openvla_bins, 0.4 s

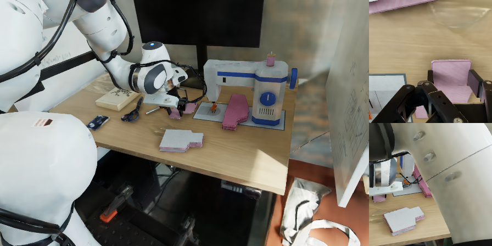R -40 -44 1028, 20 63 75, -93 -12 35, 53. Camera 610, -11 -79 -60

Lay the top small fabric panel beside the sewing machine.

128 134 130 128 128 128 101
